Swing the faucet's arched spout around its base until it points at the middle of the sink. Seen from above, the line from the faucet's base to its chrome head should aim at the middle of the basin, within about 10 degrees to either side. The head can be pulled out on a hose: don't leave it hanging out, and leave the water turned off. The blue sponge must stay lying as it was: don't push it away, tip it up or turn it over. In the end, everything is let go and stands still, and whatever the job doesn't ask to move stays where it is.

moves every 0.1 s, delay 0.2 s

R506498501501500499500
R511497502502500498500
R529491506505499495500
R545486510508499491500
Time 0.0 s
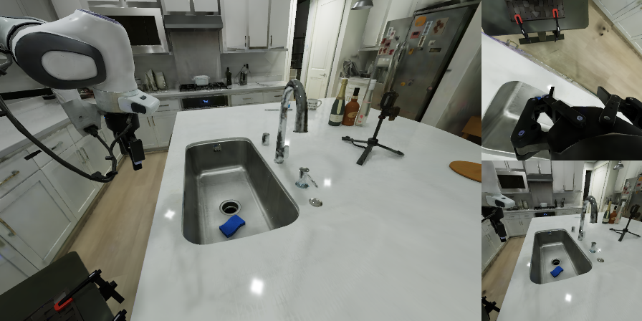C530 R415569365479597508430480569088e355485267

R568479514512498487500
R582474517514498485500
R592472519515498483500
R596471521515498482500
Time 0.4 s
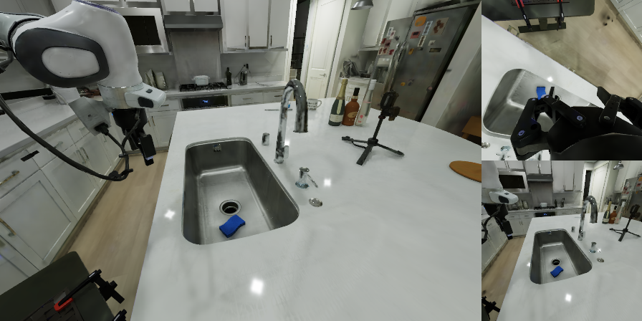C530 R427566367487598516428480567088e356485267

R597471522515497482500
R597471523515497482500
R597470525516497482500
R597470526517497483500
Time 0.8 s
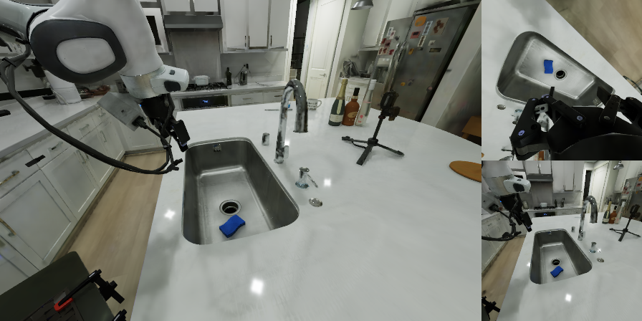C530 R453558371505595532424483563088e360485271

R597470526517497483500
R598470526517497482500
R599469526516497482500
R600469526516498481500
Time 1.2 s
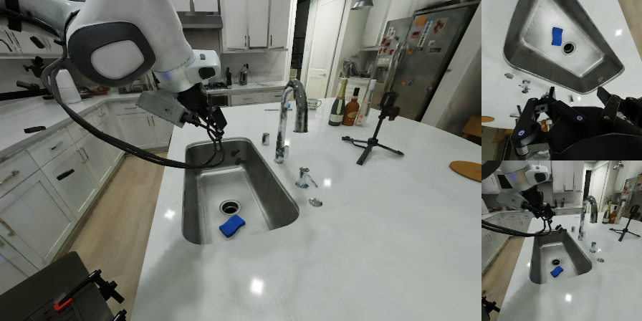C530 R479549376520586548420486558088e368485278

R600468526516498481500
R601468526516498481500
R595471525514498482500
R590472524513498482500
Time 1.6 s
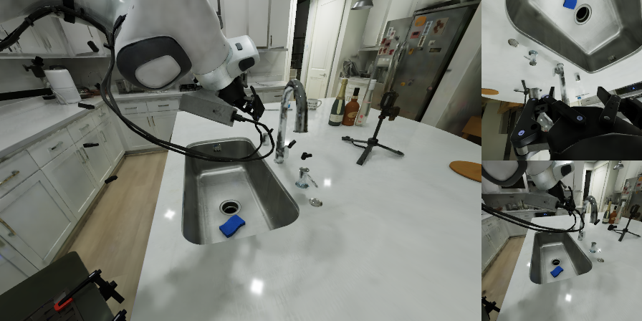C530 R505541381532572562417490555088e379488288

R577476522511499485500
R565478521510499487500
R549482517507499490500
R537484514506499491500
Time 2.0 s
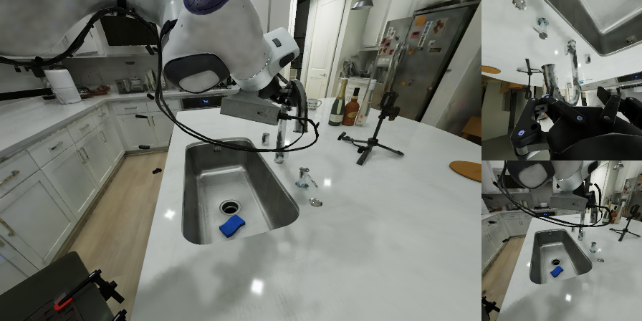C530 R528535385541558570415495553088e391495297

R525486511504499494500
R517488508503499495500
R511490506502500497500
R508491505502500497500
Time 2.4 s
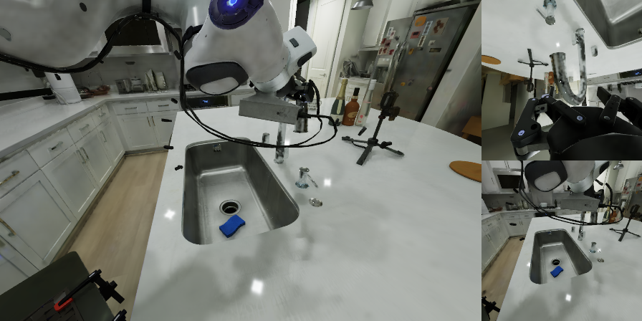C530 R536533388544553573415498552088e398499301

R507492504502500498500
R507493504502500498500
R506495503
R505497502
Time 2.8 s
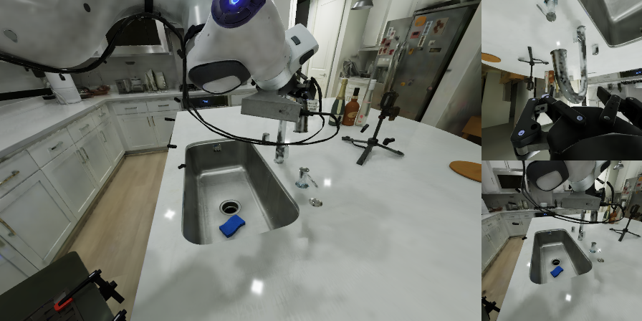C530 R537532389544552573415499552088e398500302

R503499501
hold
hold
hold
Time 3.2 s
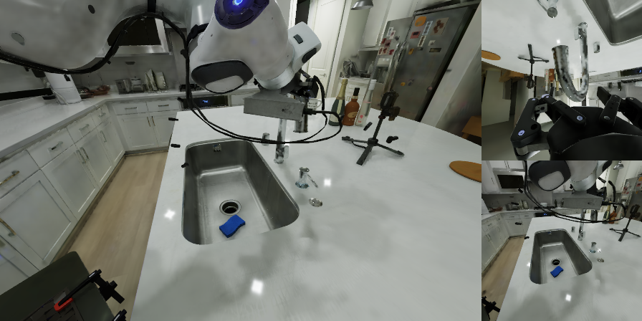C530 R539531389545550574415499552088e400501302

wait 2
R502500504
R505501509
R513502523
R521504535
R527507544
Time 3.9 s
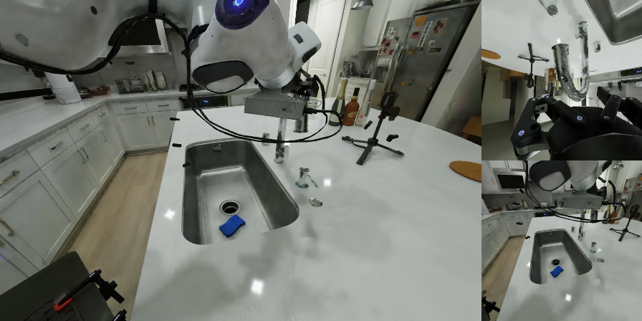C530 R540530391545550574415500552088e401502303

R531510548
R528511545
R525510540
R513506530
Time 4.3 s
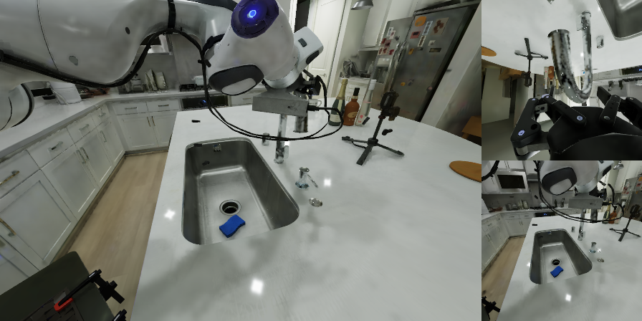C530 R546531401546549574415500552088e407510309

R504503521
R491500513
R481499508497501502500
R469498506497502502500
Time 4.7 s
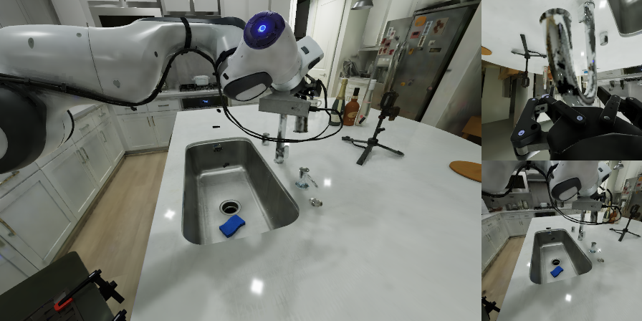C530 R550534410546548575415500553088e414520315

R459499504497504502500
R447501505497505502500
R433504508497505503500
R424505516497505504500
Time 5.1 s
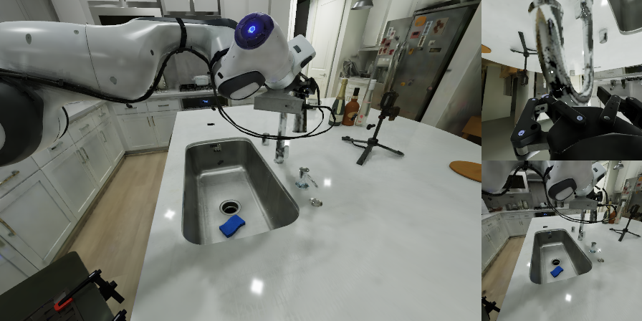C530 R547533413548547574416501554088e412519316

R418507522497504505500
R419509529497504506500
R423511534497505506500
R433512539497506506500
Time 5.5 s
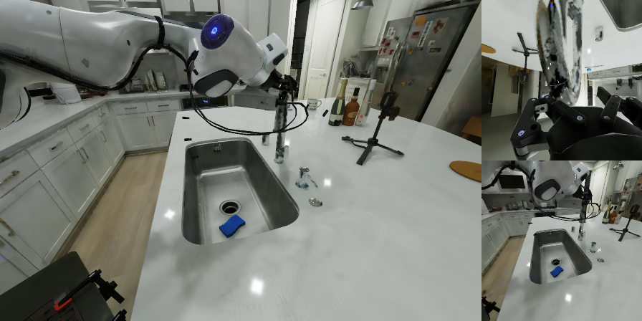C530 R533531419554546570420502560088e400508316

R441512542497506505500
R454511542498506504500
R465510541498505503500
R476509533498504503500
